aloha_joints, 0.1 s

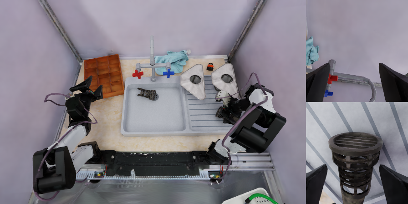R joints -35 86 57 -63 -25 -98, 218 -410 83, 20 37 -91, 88 -47 0, 87. L joints 10 57 13 44 8 -106, 339 304 230, 100 3 -2, 1 28 96, 79. Camera -128 -28 855, 49 3 -87, 1 -100 -3
[0.171, 0.997, 0.225, 0.766, 0.144, -1.856, 0.91, -0.609, 1.503, 0.994, -1.106, -0.430, -1.702, 1.00]

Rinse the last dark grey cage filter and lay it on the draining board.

[0.171, 0.997, 0.225, 0.766, 0.144, -1.856, 0.92, -0.607, 1.500, 1.006, -1.120, -0.432, -1.698, 1.00]
